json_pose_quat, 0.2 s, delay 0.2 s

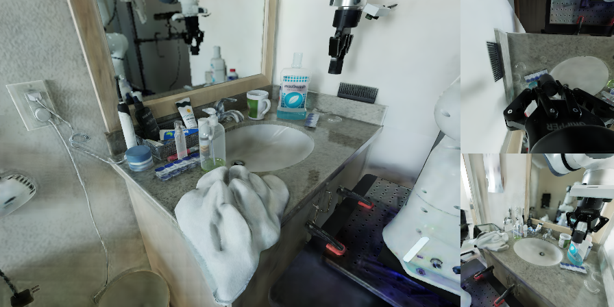R 385 -338 241, 2 -1 -100, 0 100 -1, 42. Camera 68 531 380, 60 -63 -50, -73 -69 -1
{"arm": {"position": [0.385, -0.338, 0.241], "rotation": [0.009, 0.000, 1.000, -0.005], "gripper": 0.042}}

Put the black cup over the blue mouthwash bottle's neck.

{"arm": {"position": [0.489, -0.355, 0.321], "rotation": [-0.001, 0.011, 1.000, -0.003], "gripper": 0.001}}
